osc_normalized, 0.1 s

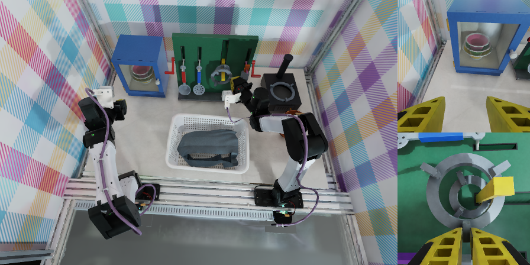R 469 -95 208, 85 53 -1, 1 0 100, 8. L 296 385 251, 90 8 -42, 9 -100 0, 43. Camera -182 30 944, 46 2 -89, 5 -100 0

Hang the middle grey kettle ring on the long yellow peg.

[0.005, -0.002, -0.011, 0.000, 0.009, -0.008, 1.00, 0.000, 0.000, 0.000, 0.000, 0.000, 0.000, 0.04]
